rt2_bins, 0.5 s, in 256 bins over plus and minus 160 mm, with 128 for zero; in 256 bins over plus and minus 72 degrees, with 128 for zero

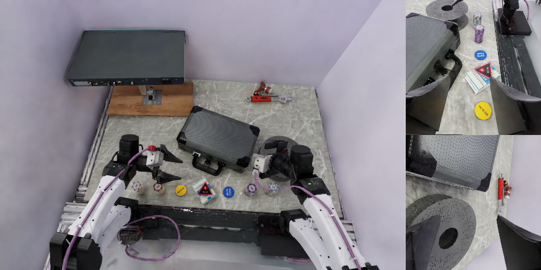R 265 -222 163, 64 51 -57, 67 -2 74, 84. L 158 124 189, 3 -99 -13, -100 -3 1, 61. Camera -86 30 956, 46 1 -89, 6 -100 2

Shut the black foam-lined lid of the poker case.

1 128 128 128 128 128 128 8 128 128 128 128 128 128 73
